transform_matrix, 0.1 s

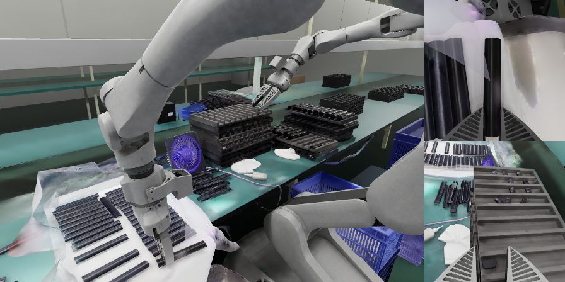R 621 -84 231, 18 69 -70, 98 -13 13, 38. L 336 560 16, -2 -15 -99, -99 14 0, 19. Camera -94 782 490, 71 -60 -36, -64 -77 0
right matrix: 0.003 0.984 0.180 0.621 0.714 -0.129 0.689 -0.084 0.701 0.126 -0.702 0.231; gripper: 0.038
left matrix: -0.140 -0.990 -0.023 0.336 -0.979 0.141 -0.147 0.560 0.148 0.002 -0.989 0.016; gripper: 0.019

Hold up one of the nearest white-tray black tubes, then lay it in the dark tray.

right matrix: 0.008 0.984 0.180 0.620 0.714 -0.131 0.687 -0.084 0.700 0.123 -0.704 0.229; gripper: 0.039
left matrix: -0.139 -0.990 -0.022 0.336 -0.979 0.140 -0.146 0.560 0.148 0.001 -0.989 0.016; gripper: 0.013
